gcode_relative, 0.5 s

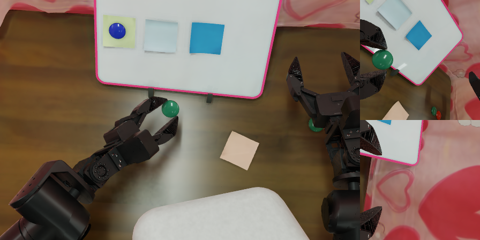R 478 -236 223, 94 14 -30, 16 -99 2, 92. L 348 70 161, 63 -55 -56, -77 -56 -31, 38. Camera 161 35 1122, 17 1 -99, 6 -100 0

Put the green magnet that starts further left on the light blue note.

T2 G91 G1 X71.9 Y16.3 Z5.4 A-4.2 B-6.1 C9.2 S28.0
